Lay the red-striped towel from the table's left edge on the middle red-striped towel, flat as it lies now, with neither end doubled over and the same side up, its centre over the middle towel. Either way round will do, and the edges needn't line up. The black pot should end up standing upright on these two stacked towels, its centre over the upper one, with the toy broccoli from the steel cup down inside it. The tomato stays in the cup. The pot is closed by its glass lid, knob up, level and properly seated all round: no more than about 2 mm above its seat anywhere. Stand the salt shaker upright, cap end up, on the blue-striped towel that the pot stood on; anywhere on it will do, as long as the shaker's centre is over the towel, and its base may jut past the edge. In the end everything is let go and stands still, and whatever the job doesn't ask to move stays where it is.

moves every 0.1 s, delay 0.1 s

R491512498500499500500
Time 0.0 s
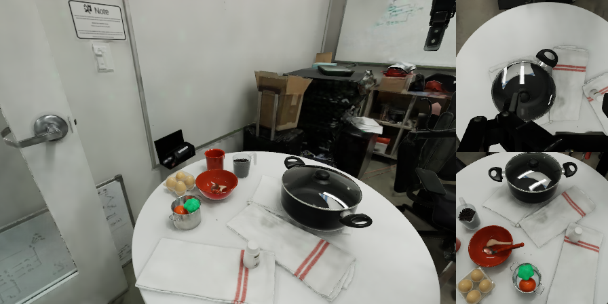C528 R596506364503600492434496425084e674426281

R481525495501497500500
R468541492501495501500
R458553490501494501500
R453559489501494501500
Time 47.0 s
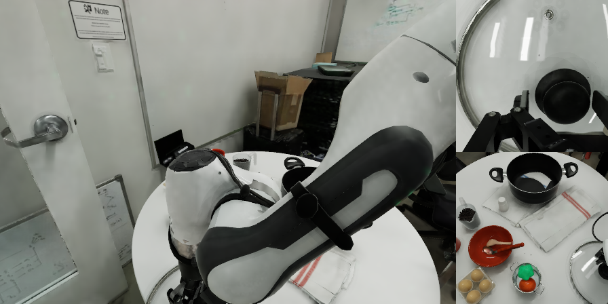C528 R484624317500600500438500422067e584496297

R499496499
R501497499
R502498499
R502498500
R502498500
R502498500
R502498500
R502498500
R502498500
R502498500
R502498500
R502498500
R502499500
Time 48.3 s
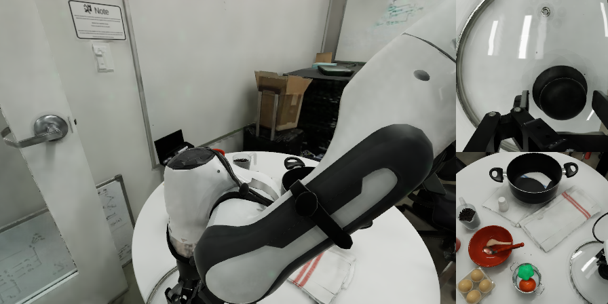C528 R483623317500600499438499422067e584496297

R502500500
R502500500
R502500500
hold
hold
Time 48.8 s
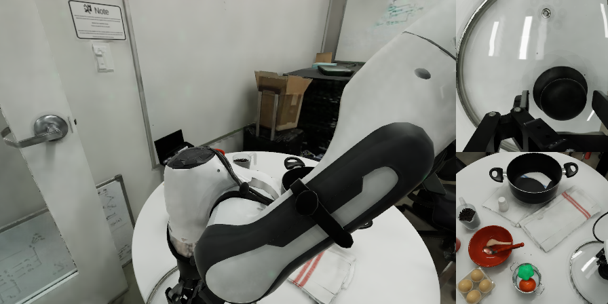C528 R484623317500600499438499422067e584496297

hold
hold
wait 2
R499485501
R499469502
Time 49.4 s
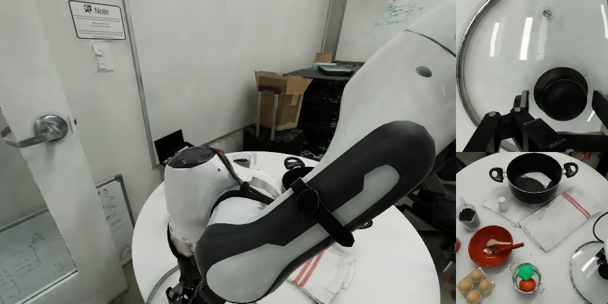C528 R484623317500600499438500422067e584494297

R497455512501498502500
R497447521502495503500
R498456531505490507500
R498468537506485510500
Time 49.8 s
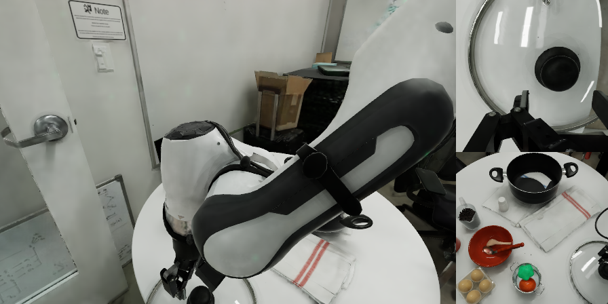C528 R481609321496600503440500420067e586487298

R497483545508482513500
R495493549508480515500
R492498553509480516494
R490499553509479516494
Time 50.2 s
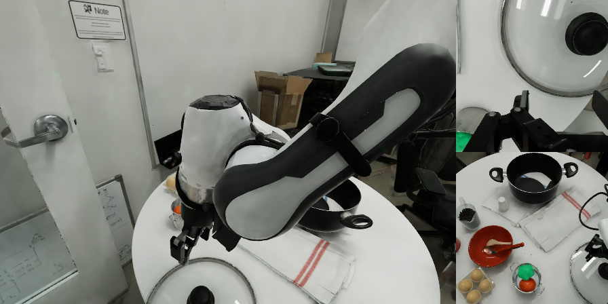C528 R480604336482598510453500411065e589481303

R487498552508479517494
R485497552508479517500
R483497553509479517500
R482499554509479517500
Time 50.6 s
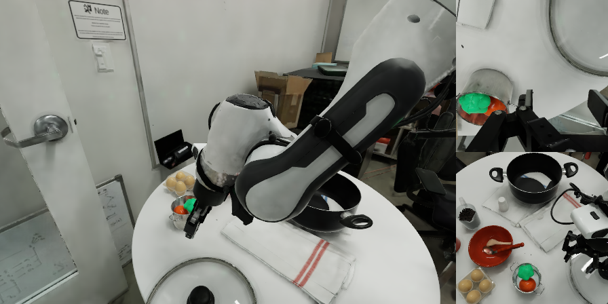C528 R478602352465593513471503404059e592482312

R480501555510480518500
R479502557510480519500
R475505558510481519494
R473508559510481519494
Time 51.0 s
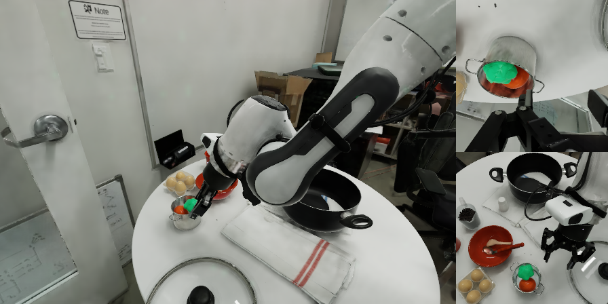C528 R475601366450586512491508401058e596488325

R470514555508485517495
R469519552507490515500
R469526545505495512500
R469532539504498509500
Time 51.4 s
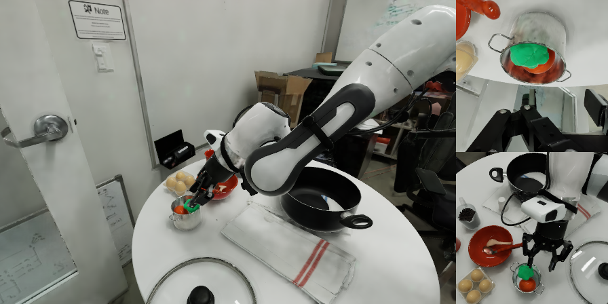C528 R470603377439579508504514401052e600502335

R476527530503500506500
R484519527503502504500
R492512524503502503500
R495507522502502503500
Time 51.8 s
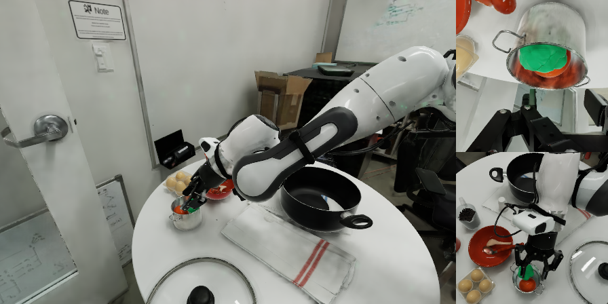C528 R464609379436577508505514401052e600515334

R498504520502502502500
R499505519
R500503518502502502500
R498499516502502502500
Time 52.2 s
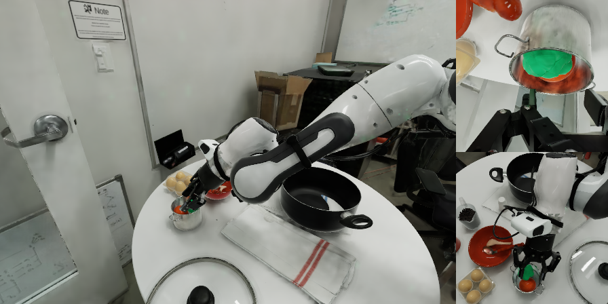C528 R465612380436577508505514401052e599519333

R497493515502501503500
R496489511
R496490507
R499494503
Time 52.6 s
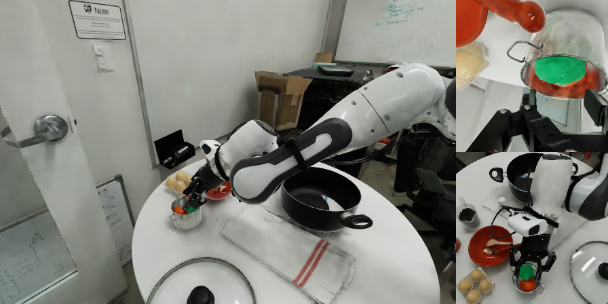C528 R464611384435575510504517401052e600521332

R500498500
R502501498
R502501498
R502501498
R502501498
R502501498
R502501498
hold
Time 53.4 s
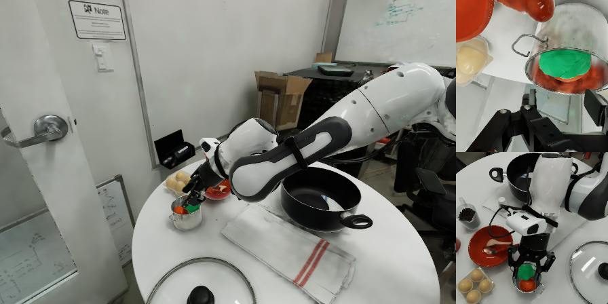C528 R463610384434575510504517401052e600521332

hold
R500498500
R500497500
R500497500
R500497500
R499500501
R498503502
R497506503
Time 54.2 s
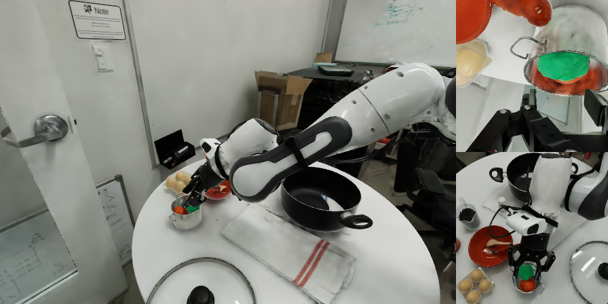C528 R464611384434575510504516401052e600522333

R496509505
R496512505
R496514506
R496516505
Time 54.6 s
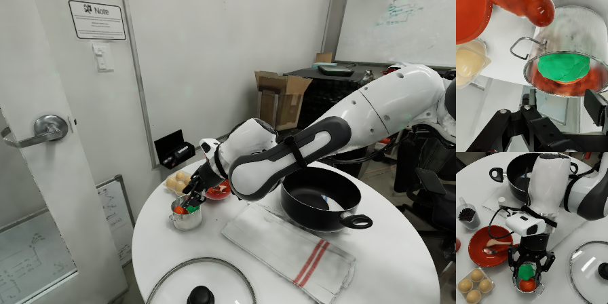C528 R464612384435575509505516401052e600523332

R496513504
R496513504
R497513504
R498514504
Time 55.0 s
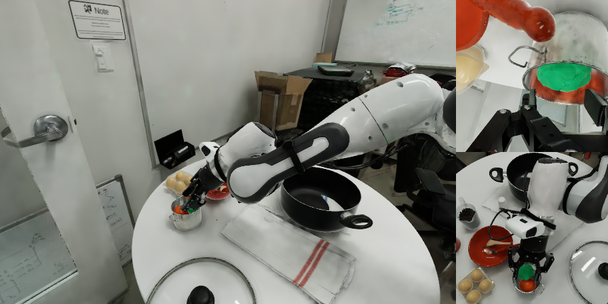C528 R463614384435575508505515401052e599527330

R499512504
R500512503
R502512503
R503512502e497510490
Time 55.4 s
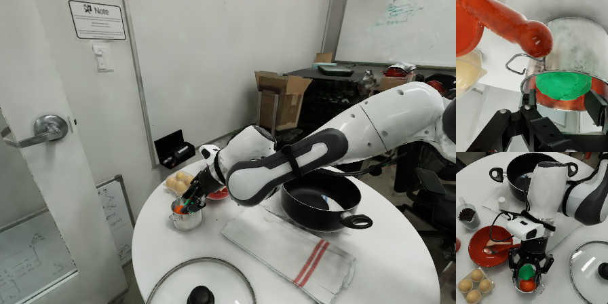C528 R463617384435575508505515401052e599530328

R502510502e496508490
R501507502
R499502502503502500500
R499501502503502500500
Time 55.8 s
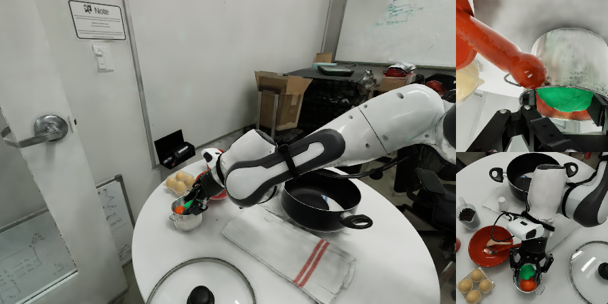C528 R464619384435575508504514401052e599531327

R499500503
R499500503
R498500502
R498499502
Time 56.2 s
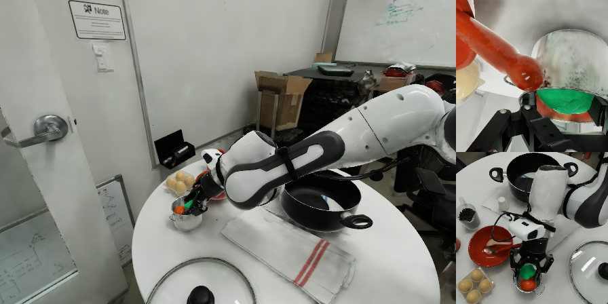C528 R464619384435575510504516401052e598531327

R498499502
hold
hold
R501503501
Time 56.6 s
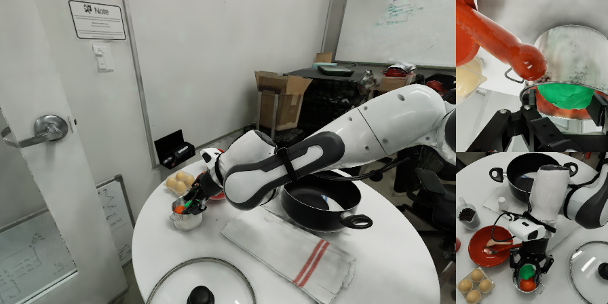C528 R464618385435575511503517401052e598531326

R501503500
R501503500
R501502500
hold
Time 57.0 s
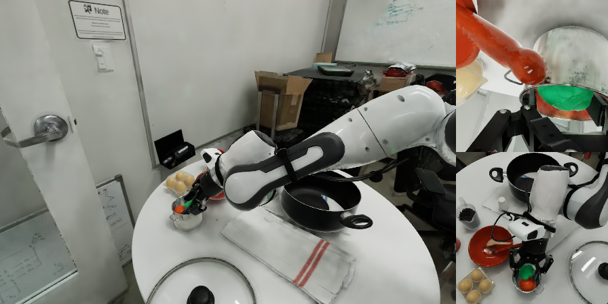C528 R464619385435575511503517401052e598531326

hold
hold
R500500499500500500460
R500500499500500500460
R500501499500500500460
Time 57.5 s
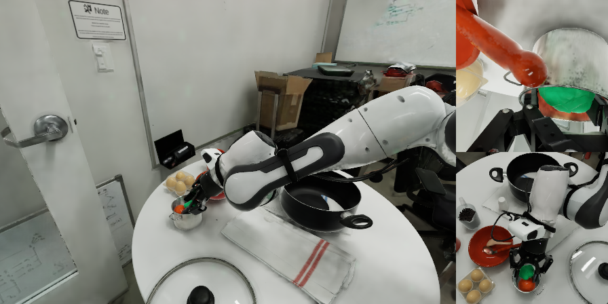C528 R464619385435575511503517401047e598532326

R500501499500499500460
R500501499500499500460
R500501499500499500460
hold
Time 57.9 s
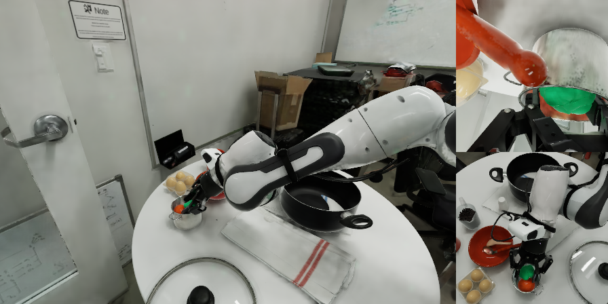C528 R464619385435575511502516401046e598532326

hold
hold
hold
hold
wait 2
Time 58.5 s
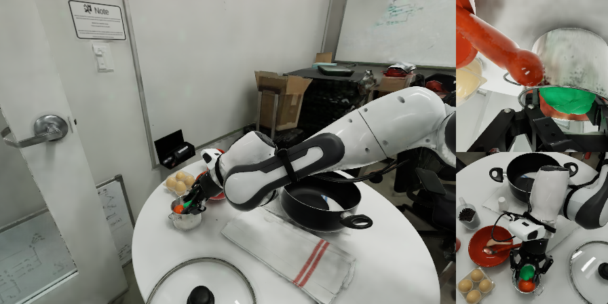C528 R464619385434575511503517401046e598532326

hold
R502491500
R503482500
R504471499
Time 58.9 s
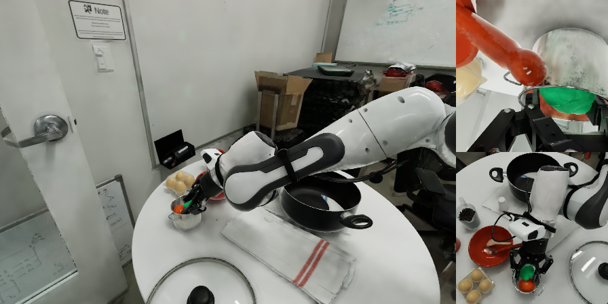C528 R464619385434574511503517402046e598530327

R506461498
R509449496
R514441494498501498490
R527441495497502496490
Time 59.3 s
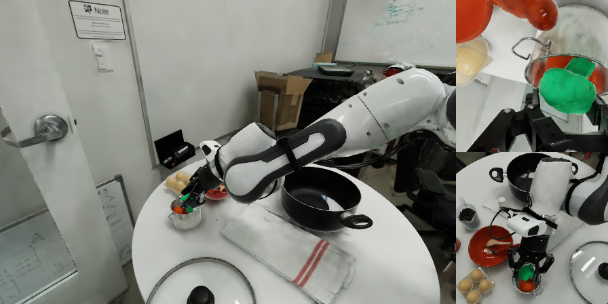C528 R462608384432573511504518402046e599519331

R540443496497503495490
R564456502496508492490
R584467506494512489490
R601480509493515486490
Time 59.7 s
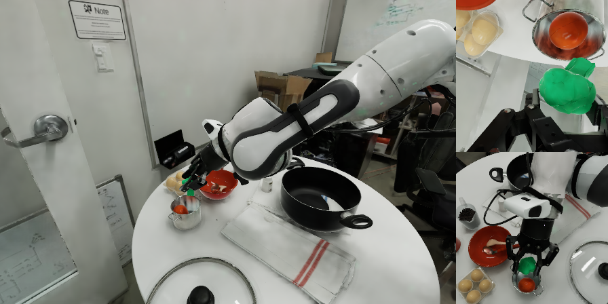C528 R468594385434574511502516401046e602499336

R610486511492517486490
R614488511492518486490
R615488511492519486490
R614487510492519487490
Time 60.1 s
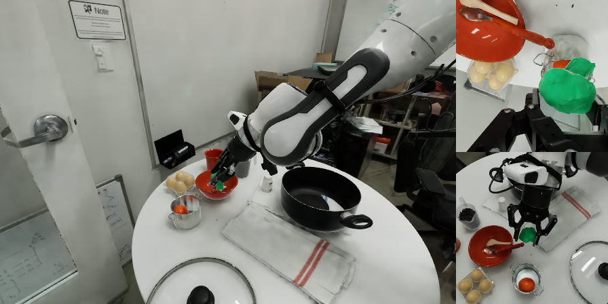C528 R493594389445582513492510401046e610480339

R612485510493519487490
R610484509493519488490
R609484509493519488490
R609484508493520488490
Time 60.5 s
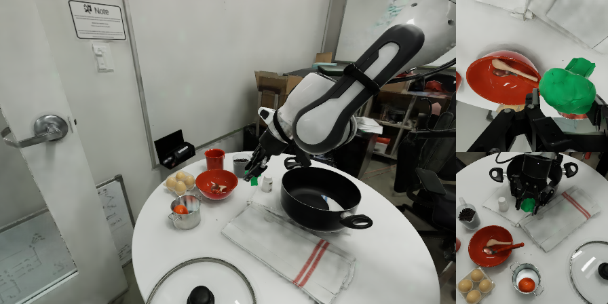C528 R519593394456588516479507402046e618467338

R609485508492520488490
R608486507492520488490
R606487506492520488490
R596497504492520488490
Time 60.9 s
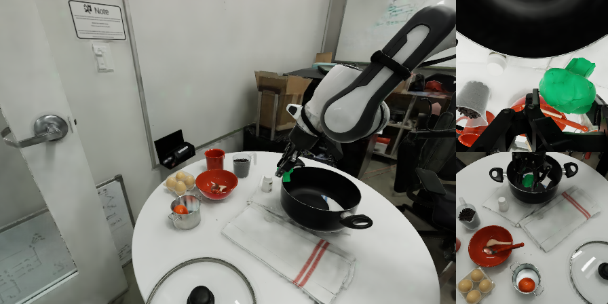C528 R545593399469594516466504406046e625457336

R586507502492520489490
R567519499494516493490
R551528498496512496490
R535535497498509498490
